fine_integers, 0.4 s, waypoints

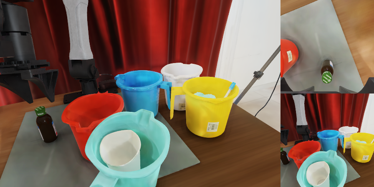R 207 -115 116, 25 -7 -97, -34 -94 -2, 52. Camera 654 5 310, -86 25 -45, 31 95 -7
20651,-11534,11614,30374,-5417,4090,5197

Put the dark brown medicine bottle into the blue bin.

21702,-11917,9271,30010,-5332,5058,5416
